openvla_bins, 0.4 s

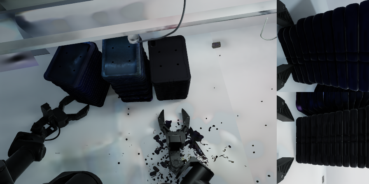R 160 86 966, 1 -81 59, 99 -6 -10, 82. L -279 44 1052, 61 -53 58, 78 54 -33, 84. Camera 960, -12 -38 -92

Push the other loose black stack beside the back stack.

128 128 128 128 128 128 192 142 127 124 131 125 112 190
